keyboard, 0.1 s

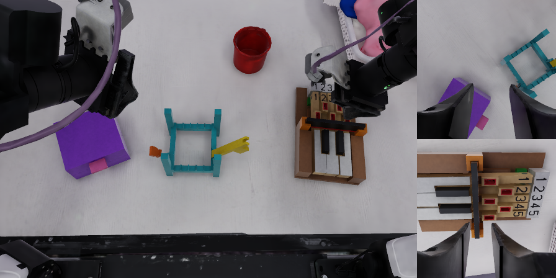R 281 572 317, -34 94 8, 13 -4 99, 25. L -138 455 292, 44 63 64, 83 0 -56, 44. Camera 699, 1 92 40, 100 -1 0

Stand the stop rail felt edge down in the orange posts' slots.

R> d4 r8 s4 j2
